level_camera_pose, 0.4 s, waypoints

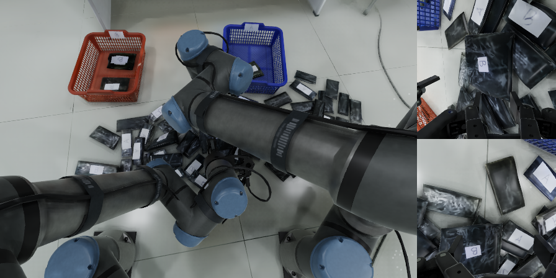R 39 651 405, 25 97 1, 94 -25 22, 88. L 11 671 256, -11 75 65, 15 66 -73, 40. Camera 753, 0 91 41, 100 0 0
R510663351525597501594475522088 L503668314489575565515566427040

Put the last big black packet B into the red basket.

R508676351525597501594475522088 L501675316489575565515566427040
